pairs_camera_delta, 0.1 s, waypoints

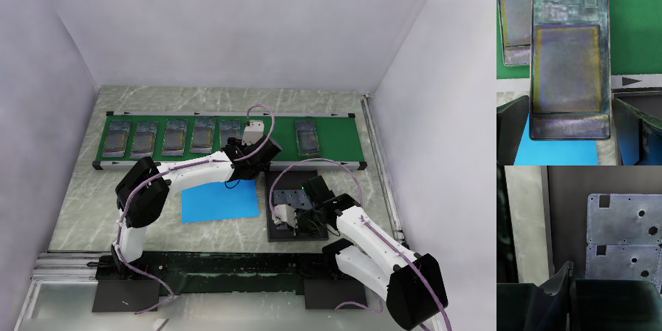R 159 211 960, -50 44 75, -3 -87 49, 0. L -2 -25 995, -2 -37 93, 100 6 4, 80. Camera 962, 3 -49 -87

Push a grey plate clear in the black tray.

R: position x=+0 y=+0 z=+0 rotation rx=-0.4 ry=+0.4 rz=-0.3 | L: position x=-27 y=+31 z=-21 rotation rx=+2.8 ry=+0.0 rz=-1.2 grip=-18
